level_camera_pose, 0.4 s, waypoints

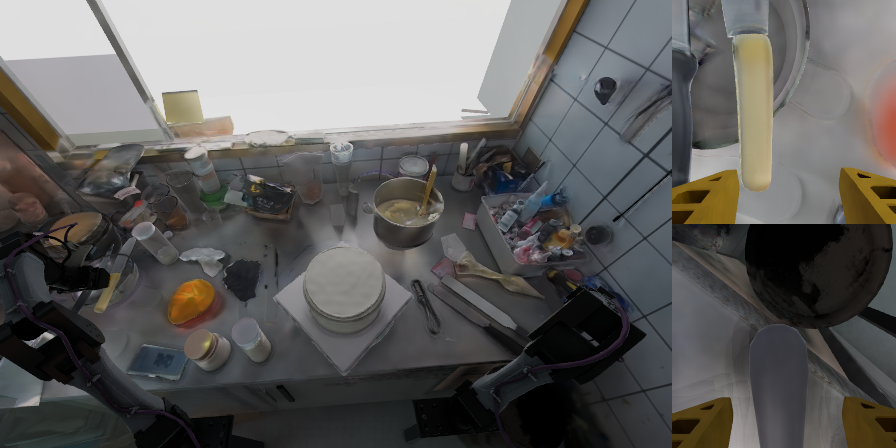R 571 856 251, 8 99 -10, -72 -1 -69, 51. L -714 706 392, -3 96 29, 99 -1 12, 47. Camera 880, -3 76 65, 100 3 0
R643714313508599490428499431051 L321676348497596529599499512047

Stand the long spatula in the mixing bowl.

R643715313508599490429499430050 L321676348497596529599499512048
